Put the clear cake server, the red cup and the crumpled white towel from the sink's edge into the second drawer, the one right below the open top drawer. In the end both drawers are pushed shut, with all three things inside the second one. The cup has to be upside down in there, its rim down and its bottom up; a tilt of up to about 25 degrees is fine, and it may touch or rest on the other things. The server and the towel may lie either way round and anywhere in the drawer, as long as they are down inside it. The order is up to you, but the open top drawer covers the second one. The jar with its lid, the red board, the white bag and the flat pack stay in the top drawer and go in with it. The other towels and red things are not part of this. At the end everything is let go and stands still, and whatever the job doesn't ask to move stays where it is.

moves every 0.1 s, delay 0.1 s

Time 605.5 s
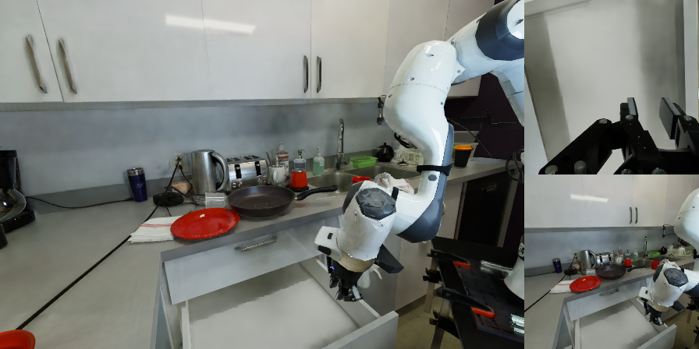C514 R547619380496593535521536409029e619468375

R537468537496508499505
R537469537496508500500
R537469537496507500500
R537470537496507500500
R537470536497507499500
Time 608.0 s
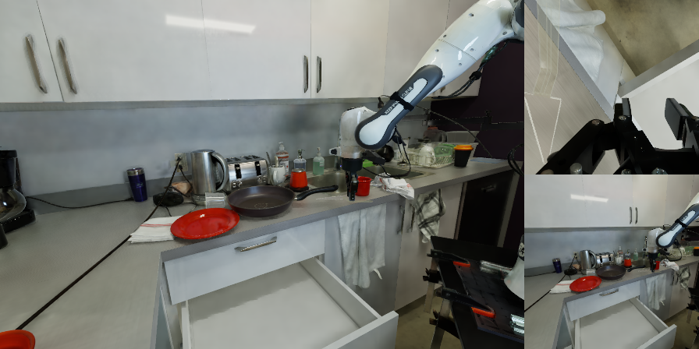C514 R586580455504600506478507403039e652453377

R516492539495507500500
R514494539496507501500
R512495537496506501500
R510496532496506501500
R508497525496505500500
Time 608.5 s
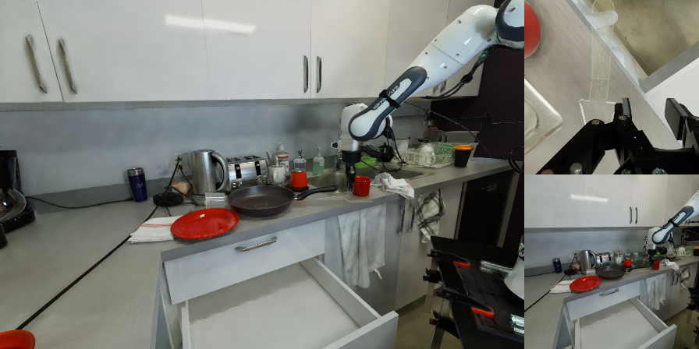C514 R591577471502600504471504404039e651455383

R506498517496504500500
R504498513497504500500
R504499509497503500500
R505498507497503499500
R505498505497503499500
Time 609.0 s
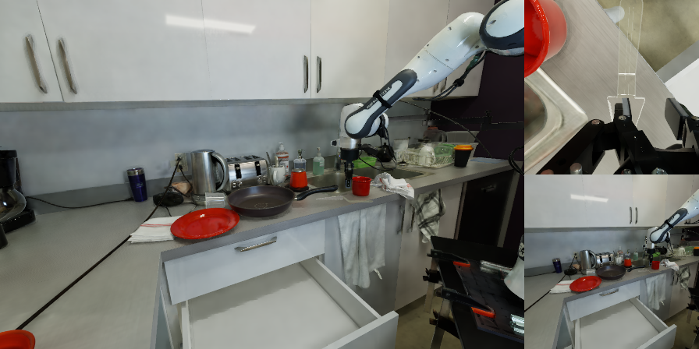C514 R592576478500600502468502405039e650457387

R505498505497503499500
R505498505497503499500
R506499505497502499500
R505499502498502499500
R505499499
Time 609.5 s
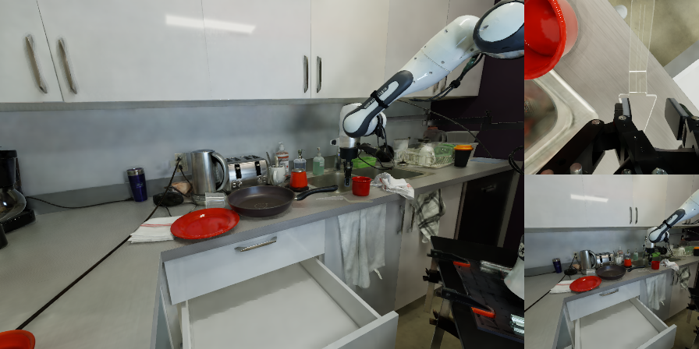C514 R592576482499600502467501406039e649458389

R504499496
R504499495
R504499494
R504499494
R503499495
R502499496
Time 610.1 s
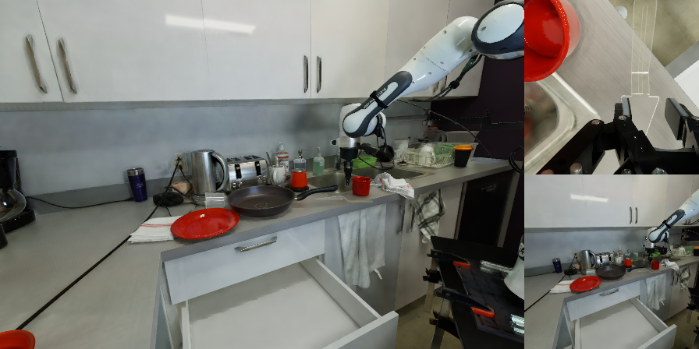C514 R593576482500600500466500406039e649458390

R501498497
R500498498
R500498498
R500498498
R500498499
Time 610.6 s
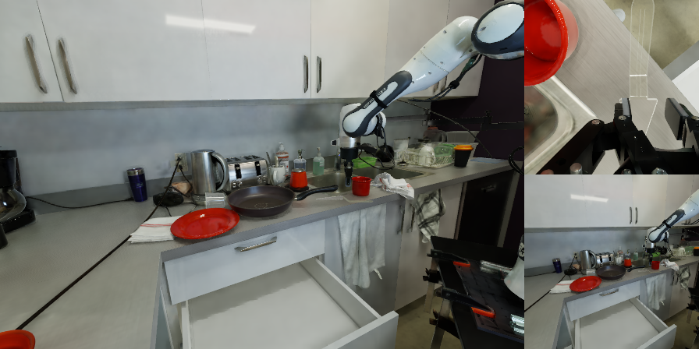C514 R593576481500600500466500406039e649458390

R501498499
hold
hold
hold
hold
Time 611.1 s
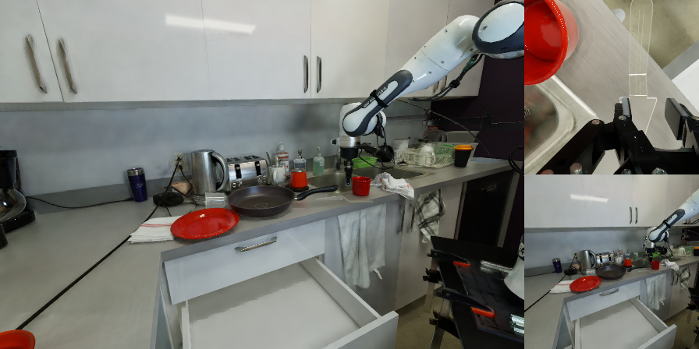C514 R593576481500600500465500406039e649458390

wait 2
R500516499
R500531499
R499544500
R498553503
R497549505
R497542507
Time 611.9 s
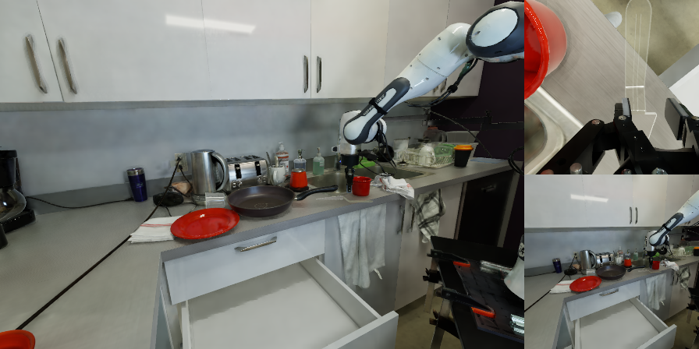C514 R594589479501600498465499406039e647460393

R496531508
R496524508
R496516508
R496510507
R497507507
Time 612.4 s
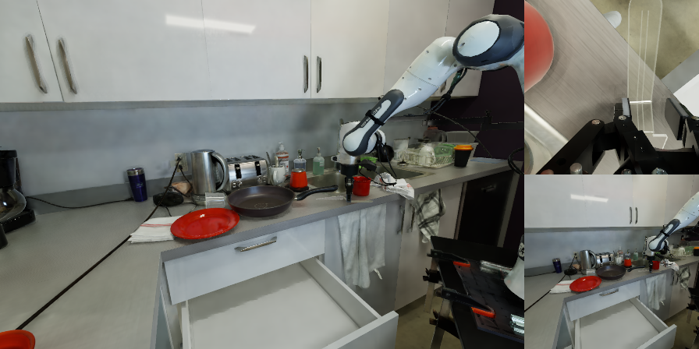C514 R594595479501600498465498406039e645463397

R497505507
R497505507502499501462
R497505507502499501462
R498505506502499500464
R499505504501499500475
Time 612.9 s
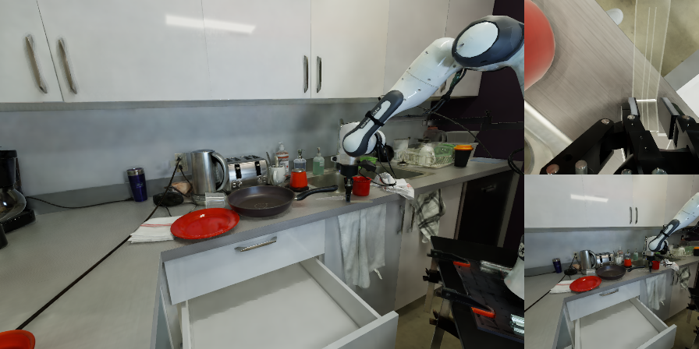C514 R594595480500600499465499406018e645463397

R499504503501499500483
R500504502500499500483
R500504502500499499483
R501504501
R501504501
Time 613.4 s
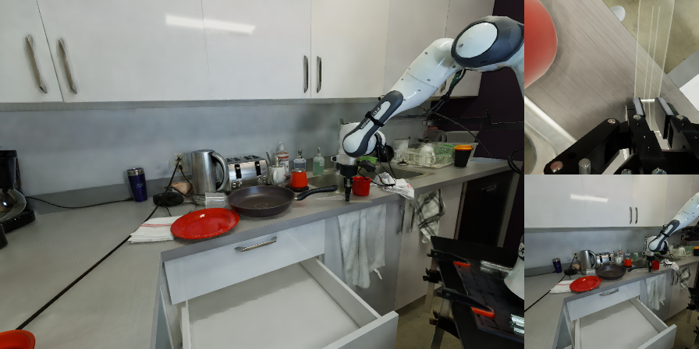C514 R593595481500600500466500406018e645463398

R501504500
R501504500
R501504500
R501504500
R501497500
R501490499
R501479499
R501468499
R501468499
R502471497
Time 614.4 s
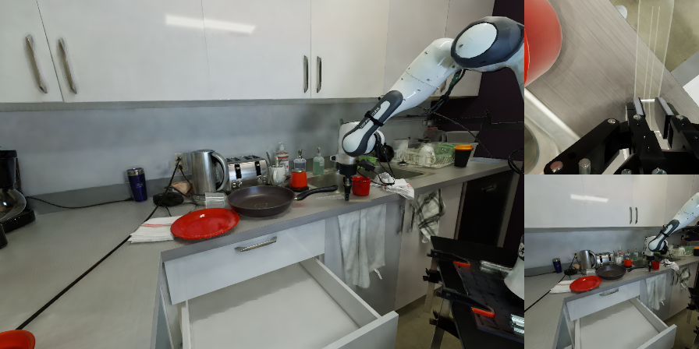C514 R593593482500600500466500406018e645463398

R503476495
R503481494
R503482494
R503483494
R503484495
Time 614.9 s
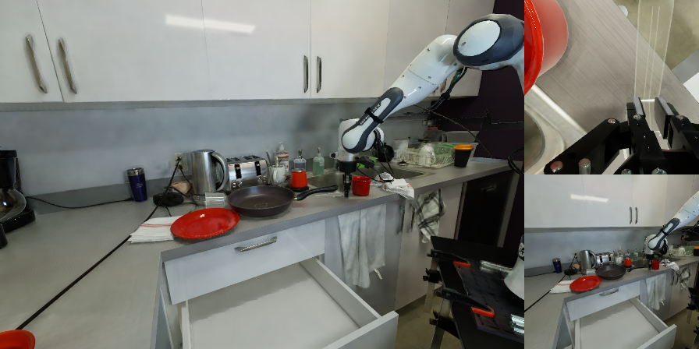C514 R593590482501600500466500406018e646462396

R502487496
R501493497
R501499497
R500504497
R500505497
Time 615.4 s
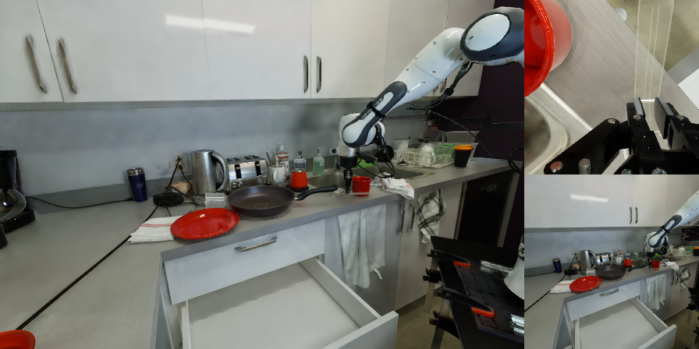C514 R594586481501600500466500406018e647460394

R499504498
R498502500
R498501502
R498501502
R498501502
R498501502
R498501502
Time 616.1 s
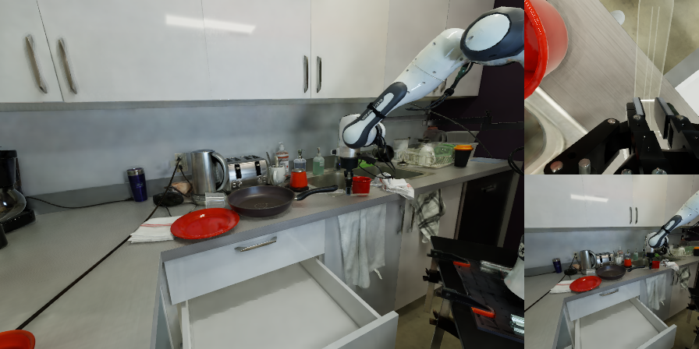C514 R594587481501600500466500406018e647460394

R498501501
hold
hold
hold
R505501488500509501490
R510500475500517500490
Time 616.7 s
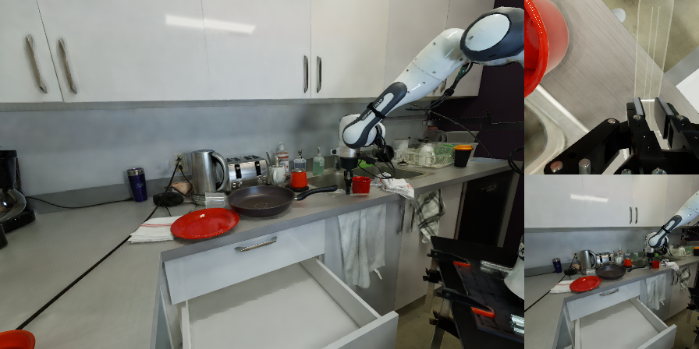C514 R593587481500600500465500406018e647460393

R516499463500524500490
R520495454500528500490
R521490449501526500490
R522488447501524500490
R521488448501521500490
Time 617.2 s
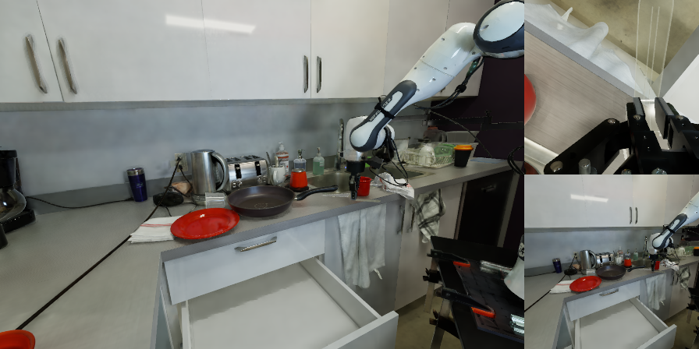C514 R598589468500600498440499420018e650456386

R521488448501516500490
R520489447502512500490
R519490447502510500490
R514494446502507500490
R509498446501505500490
